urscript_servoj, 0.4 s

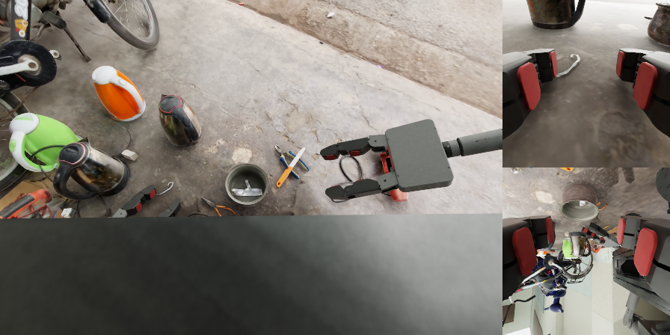R joints 148 -27 -13 70 -19 62 54, 424 -246 254, 1 85 -53, -100 1 1, 106. L joints -68 -87 62 -47 -115 66 143, 423 338 28, 80 -48 -36, -51 -86 1, 106. Torso joints 21. Base. Camera 139 1 938, 41 -1 -91, -1 -100 0
servoj([2.5845, -0.4720, -0.2215, 1.2216, -0.3334, 1.0826, 0.9392]) # right
rq_move(0) # right
servoj([-1.1836, -1.5150, 1.0886, -0.8236, -2.0030, 1.1457, 2.4963]) # left
rq_move(0) # left
set_torso([0.021])
set_base([0.000, 0.000, 0.0000])

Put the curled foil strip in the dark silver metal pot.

servoj([-1.1804, -1.5214, 1.0890, -0.8265, -2.0022, 1.1443, 2.5018]) # left
rq_move(1) # left
